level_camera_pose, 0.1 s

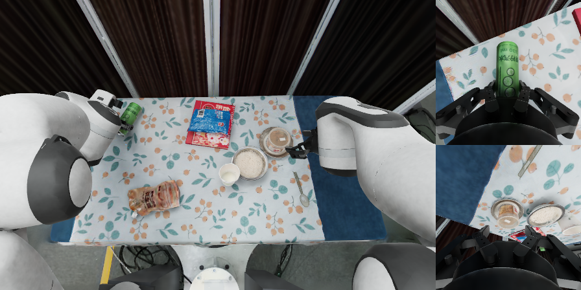R 278 752 337, -38 82 43, -75 0 -66, 85. L -373 846 450, 14 94 31, 92 0 -40, 52. Camera 878, 1 92 39, 100 -1 0
R570688334462582543425500434085 L407712362514594531592500460052

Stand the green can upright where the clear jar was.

L407712362514594531592500460012
